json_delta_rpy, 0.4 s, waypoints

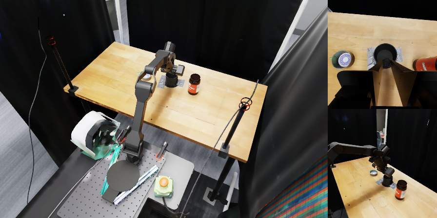R 561 106 116, 52 9 -85, 18 -98 0, 17. Camera -377 -386 1031, 55 32 -77, 50 -87 0

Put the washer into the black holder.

{"arm": {"position": {"x": 35.1, "y": 6.5, "z": -25.1}, "rotation": {"roll": 0.2, "pitch": 0.4, "yaw": -0.7}, "grip": 0.15}}
